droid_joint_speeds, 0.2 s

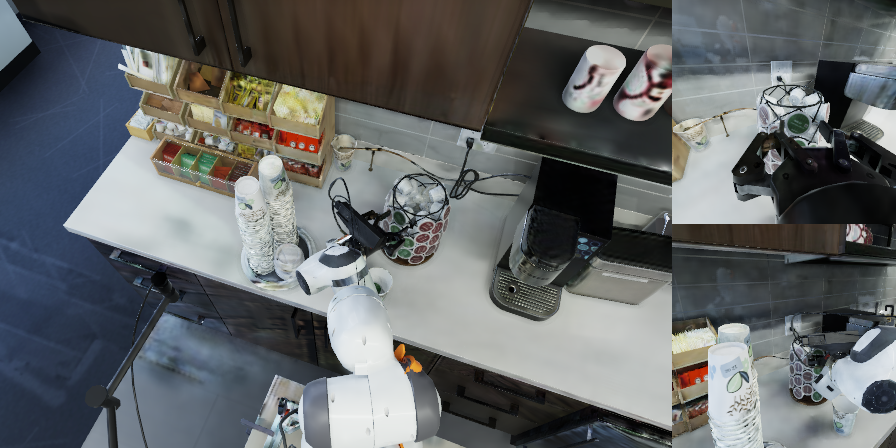R joints 21 -13 5 -145 -107 126 -46, 565 97 248, 87 -44 -22, -45 -89 0, 65. Camera -126 11 1337, 49 19 -85, 36 -93 0

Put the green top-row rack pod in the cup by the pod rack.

[0.00, 0.01, -0.01, 0.01, -0.01, 0.00, 0.01, 0.26]
